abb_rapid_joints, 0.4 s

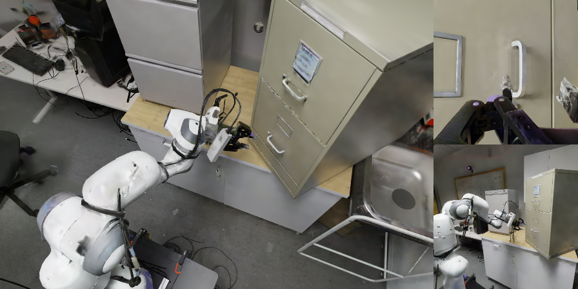R joints 7 1 -16 -118 -78 132 2, 637 -233 270, 41 -79 -46, -41 29 -86, 48. Camera 88 -346 1102, 49 23 -84, 42 -91 -1
MoveAbsJ [7.4,1.1,-15.6,-117.8,-78.5,131.7,2.4], vmax, fine, tool0;
g_MoveTo 47.9;

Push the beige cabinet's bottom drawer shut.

Stop;
